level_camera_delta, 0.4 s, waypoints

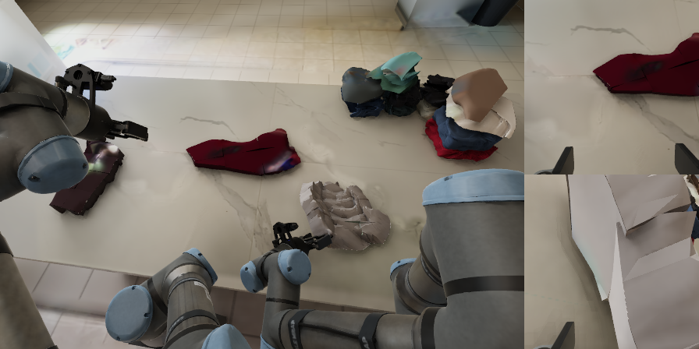R 167 811 278, 72 46 52, 62 -75 -21, 87. L -353 450 416, 7 88 48, 99 -1 -13, 87. Camera 875, -3 84 54, 100 4 0

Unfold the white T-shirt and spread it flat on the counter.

R485475492499500509501 L500500500500500500499
